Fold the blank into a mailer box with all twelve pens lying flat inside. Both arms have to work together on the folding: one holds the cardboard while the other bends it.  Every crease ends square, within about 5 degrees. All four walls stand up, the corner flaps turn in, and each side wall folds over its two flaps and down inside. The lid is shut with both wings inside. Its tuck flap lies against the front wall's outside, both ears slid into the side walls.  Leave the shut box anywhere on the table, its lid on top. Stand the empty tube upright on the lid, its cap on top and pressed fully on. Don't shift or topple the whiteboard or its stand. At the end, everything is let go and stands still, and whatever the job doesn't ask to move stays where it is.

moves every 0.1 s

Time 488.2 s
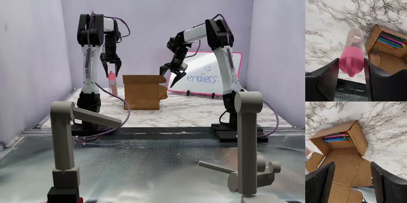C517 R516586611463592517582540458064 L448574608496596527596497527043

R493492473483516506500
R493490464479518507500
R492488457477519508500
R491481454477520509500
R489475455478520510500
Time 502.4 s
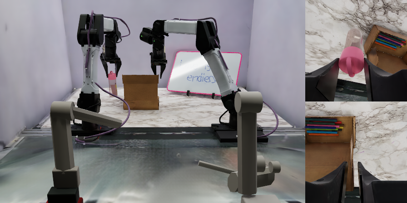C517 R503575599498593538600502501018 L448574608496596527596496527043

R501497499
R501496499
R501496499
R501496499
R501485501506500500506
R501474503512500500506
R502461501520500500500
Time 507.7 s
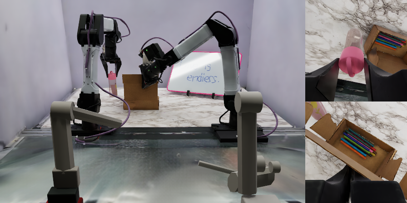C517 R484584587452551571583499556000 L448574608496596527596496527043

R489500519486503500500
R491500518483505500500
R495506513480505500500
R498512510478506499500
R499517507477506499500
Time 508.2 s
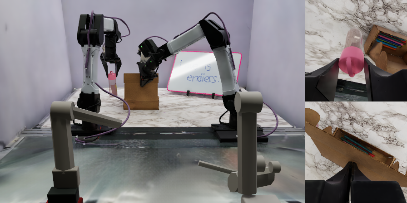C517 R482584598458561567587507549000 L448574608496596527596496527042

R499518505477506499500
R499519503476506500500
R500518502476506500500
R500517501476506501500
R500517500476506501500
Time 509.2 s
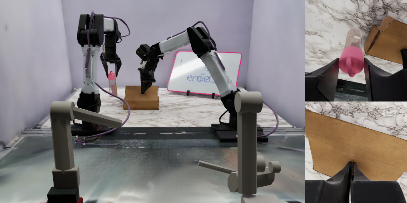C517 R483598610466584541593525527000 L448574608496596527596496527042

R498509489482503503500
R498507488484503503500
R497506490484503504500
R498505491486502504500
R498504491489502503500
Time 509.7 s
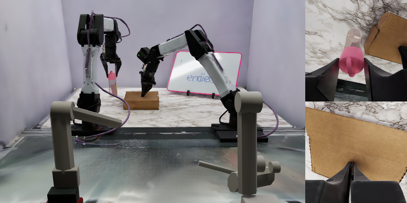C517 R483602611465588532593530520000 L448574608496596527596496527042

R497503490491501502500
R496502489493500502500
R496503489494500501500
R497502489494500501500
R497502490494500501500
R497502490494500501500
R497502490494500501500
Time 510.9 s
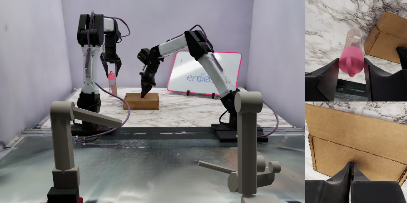C517 R483603609463589528593533517000 L448574608496596527596496527042

R501502498
R502502498
R501502499
R502502499
R502502499
R502502499
R502502499
R502502499
R502502500
R502502499
R501502499
R501492499
R502481499
R503480502502495500500
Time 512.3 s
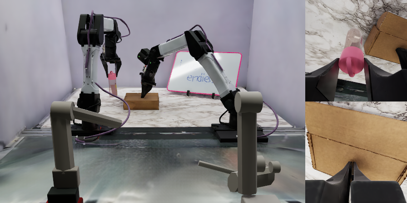C517 R484603608465590525593532516000 L448574608496596527596496527042

R503478505505489502500
R499477510510484506500
R498474512512481508500
R499473515514480510500
R499471516515480510500
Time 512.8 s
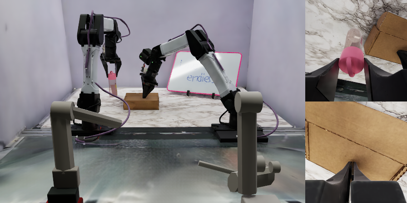C517 R485603606459589519588533533000 L448574608496596527596496527042

R499470518516479511500
R498469519517479511500
R497468520518479512500
R497467520519479512500
R496466521519479513500
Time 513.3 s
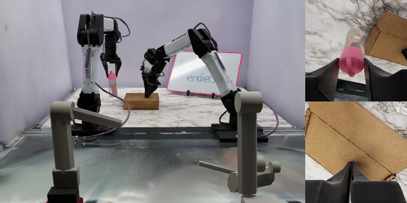C517 R487602608451585516577534554000 L448574608496596527596496527042

R495465521519478513500
R494465521519478513500
R494465521519478514500
R493465519518477514500
R492465518518477514500
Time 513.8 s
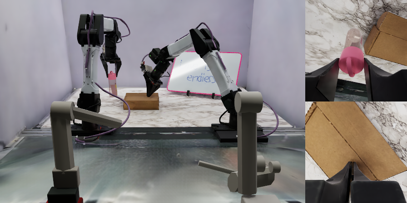C517 R490601610442581511560533573000 L448574608496596527596496527042

R492465518518477514500
R491466518519477515500
R490466519518477515500 L514497498500500501490
R490467520518478515500 L529494496
R489468518516482513500 L530493495499500502490
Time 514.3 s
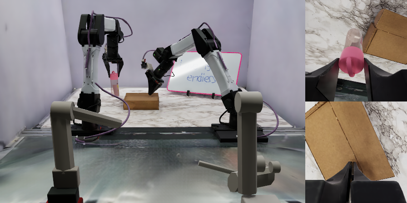C517 R492599612434575504538529588000 L453574607497596527597496525042

R489470518516482513500 L534491495
R490474516515482512500 L533492496499497503490
R491478514512484510500 L525497497498496504490
R494480514511484510500 L529501496497497504490
R494479514511484509500 L526504496496496504490
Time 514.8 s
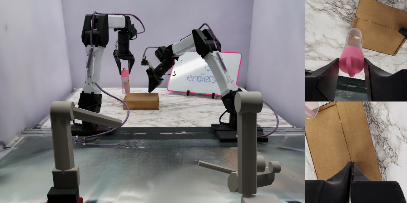C517 R492597614429570499521523595000 L466570605497596528597496523042

R495479512511485509500 L524504497497496504490
R495478512511485509500 L521508499497496504490
R495479510511485509500 L515512499498496504490
R494480510510485509500 L511513501498496504490
R494480509509488509500 L507512502499496503490
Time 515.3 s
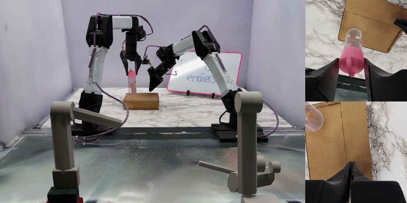C517 R493596616427568493506517598000 L474571603496596526597498525042

R494481508507491508500 L504514503499497503490
R494481506506494507500 L501515504499498503490
R493480507505496507500 L499516504499498503490
R493480507505497507500 L499517504499498503490
R493480508505497507500 L499517504499498503490
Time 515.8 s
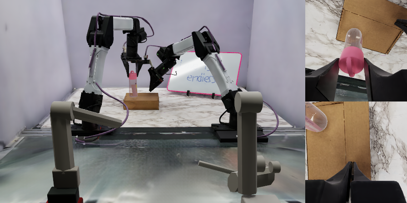C517 R493595616426566491501515599000 L475573603495597526597498526042

R493482507505498506500 L499516504500499503490
R495487506504499505500 L499516504500499503490
R497493503502499503500 L499513504500499503490
R498495503 L499509504
R499496503 L500507504
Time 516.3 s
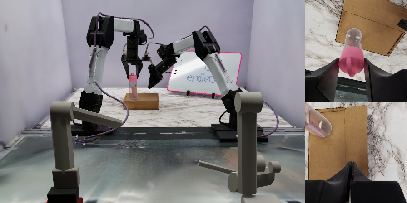C517 R492592617423563490498513599000 L475576603495597525597498526042

R499497503 L499507504
R499498502 L499507503
R499498501 L499507503
R500498501 L499507503
L500507502
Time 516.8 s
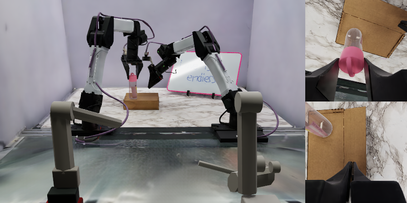C517 R492592618423563491498512599000 L475576604494596527596499526042

L500506501
L500506500
L500505500
L500505500
L500505500
L500505500
L500505500
L500505499
L500505499
L500505499
L500505499
R501506500 L500505499
R501513501 L500505499
R501519503 L500505499
R502525504 L500505499
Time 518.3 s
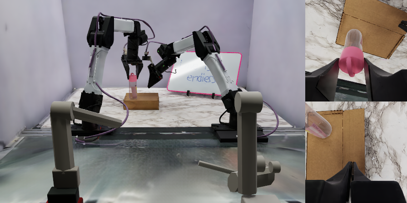C517 R492591618422562492498510599000 L475576604493596527596500526042

R502531504 L500505499
R503538503496500498500 L500505499
R503538501495500497500 L500505499
R503539498491499497500 L500505499
R502533498489499498500 L500505499
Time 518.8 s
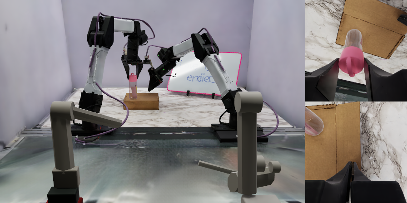C517 R492598621422563492499512599000 L475576604493596527596500526042

R501527498488499499500 L500505499
R501520496489499500500 L500505499
R502519491488499499500 L500505499
R502519488487499499500 L500505499
R501520488486499499500 L500505499
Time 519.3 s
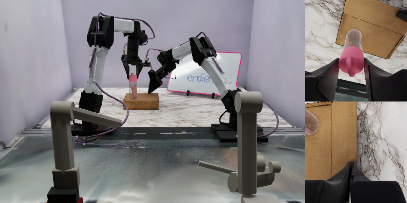C517 R492601622422562488499518598000 L475576605493596527596500526042

R501522488485499499500 L500505499
R502521488487500499500 L500505499
R503518489489500499500 L500505499
R503514489491500499500 L500505499
R502514489491500499500 L500505499
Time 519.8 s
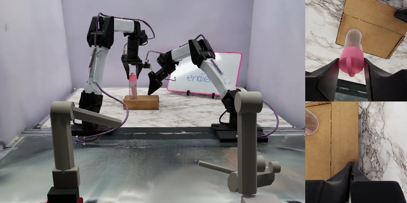C517 R492603622422561484498523597000 L475576605493596527596500526042

R502514490492500499500 L500505499
R502514491492500499500 L500505499
R502513492493500499500 L500505499
R503512493494500498500 L500505499
R502507495496500499500 L500505499
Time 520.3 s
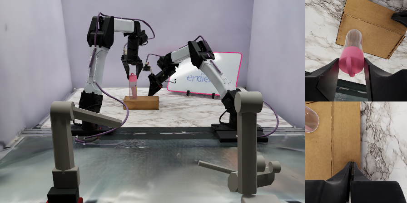C517 R492606620423560480498529596000 L475576605493596527596500526042

R501502498 L500505499
L500505499
L500505499
L500505499
R500502498498500500500 L500505499
R499505496494500500500 L500505499
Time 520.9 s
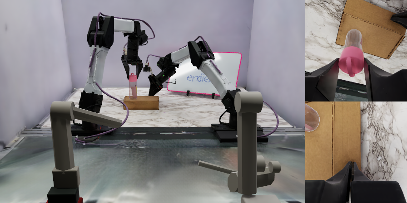C517 R493606619423560479498531595000 L475576605493596527596500526042

R500508493492500500500 L500505499
R500510491491500500500 L500505499
R500508490493500500500 L500505499
R499504490496500500500 L500505499
R499503490 L500505499
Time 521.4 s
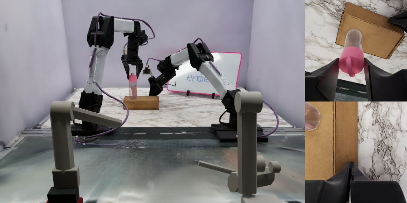C517 R493609617423558474499540592000 L475576605493596527596500526042

R499503489 L500505499
R498498490 L500505499
R496490494504500502500 L500505499
R496486499511500502500 L500505499
R496486500516499502500 L500505499
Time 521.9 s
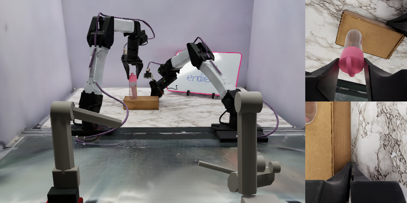C517 R494613615423558474499541591000 L475576605493596527596500526042

R496486500515499501500 L500505499
R495487500512499500500 L500505499
R494487500509499499500 L500505499
R494488500508499499500 L500505499
R494488500507499499500 L500505499
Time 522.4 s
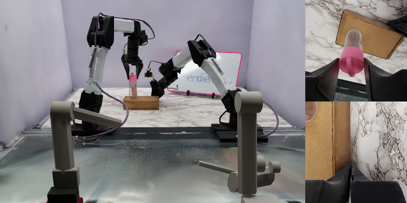C517 R495613615422559477500536593000 L475576604493596527596500526042

R493487500507499499500 L500505499
R493487500507499500500 L500505499
R494488499505499501500 L500505499
R497493499503499501500 L500505499
L500505499
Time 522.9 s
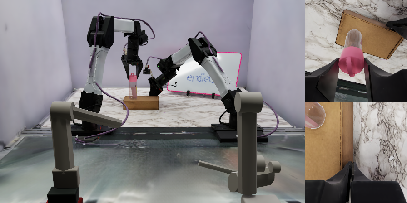C517 R492608614423560481499529596000 L475576604493596527596500526042

R502504501 L500505499
R503506502 L500505499
R503505501 L500505499
R503505501 L500505499
R503505501 L500505499
R503505501 L500505499
R502505501 L500505499
R501505500 L500505499
R501505500 L500505499
R499502503 L500505499
R498500506500500500500 L500505499
R499499512 L500505499
R501496517 L500505499
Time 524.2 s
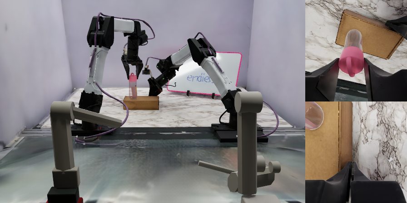C517 R492609615423560480498529596000 L475576604493596527596500526042

R511485520 L500505499
R523478519 L500505499
R534472514 L500505499
R538469509 L500505499
R539468500498498501500 L500505499
